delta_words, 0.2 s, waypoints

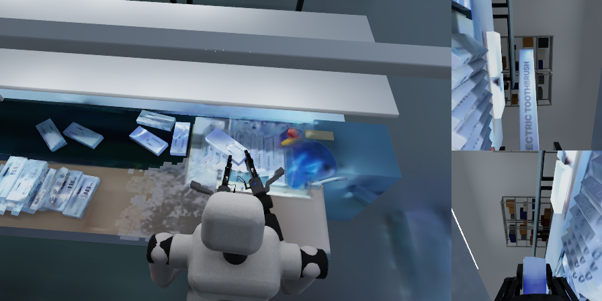R 117 1128 699, -27 0 96, 0 100 0, 29. L 40 1127 657, 20 0 98, -1 -100 1, 69. Camera 1341, 1 84 54, 100 -2 0

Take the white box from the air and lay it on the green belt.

R left 10 up 1 near 3 tipaway 0 close 29 L right 0 tipaway 0 open 1
